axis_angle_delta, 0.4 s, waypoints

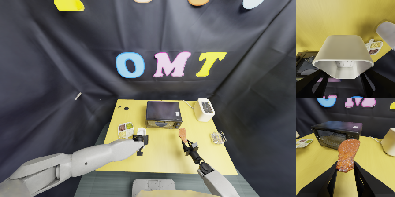R 411 -243 170, 92 29 -27, 31 -95 0, 41. L 428 119 190, 42 0 -91, 2 100 1, 71. Base. Camera 161 59 995, 66 0 -75, 0 -100 0

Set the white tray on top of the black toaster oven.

right position: 0.0 0.0 0.0; rotation: -0.48 0.57 0.67 0.4; gripper: 0.0
left position: -1.0 -3.5 8.2; rotation: -0.26 -0.40 -0.88 2.9; gripper: 3.1
base: 0.0 0.0 0.0
